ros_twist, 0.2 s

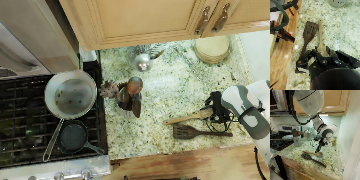R 458 -234 65, -8 48 -87, 99 17 1, 44. Camera 263 112 1104, 31 -1 -95, -5 -100 -1

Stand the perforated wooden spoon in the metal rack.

twist: {linear: {x: 0.003, y: 0.001, z: 0.001}, angular: {x: 0.00, y: 0.00, z: 0.00}}
gripper: {position: 0.044}
